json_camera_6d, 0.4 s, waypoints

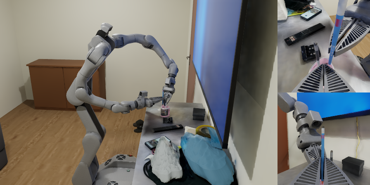R 185 47 1999, 86 -18 48, 52 29 -80, 6. L 216 97 2032, -26 91 -32, -92 -14 36, 0. Base. Camera 887, 0 -94 -34
{"right": {"position": [0.185, 0.047, 1.999], "rotation": [-0.002, -0.939, -0.344, 0.516, 0.294, -0.804], "gripper": 0.006}, "left": {"position": [0.216, 0.097, 2.032], "rotation": [-0.286, -0.390, -0.875, -0.922, -0.136, 0.362], "gripper": 0.000}, "base": [0.000, 0.000, 0.000]}

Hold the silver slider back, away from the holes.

{"right": {"position": [0.185, 0.047, 1.999], "rotation": [-0.002, -0.939, -0.345, 0.517, 0.295, -0.804], "gripper": 0.000}, "left": {"position": [0.217, 0.100, 2.033], "rotation": [-0.289, -0.392, -0.873, -0.921, -0.133, 0.365], "gripper": 0.001}, "base": [0.000, 0.000, 0.001]}
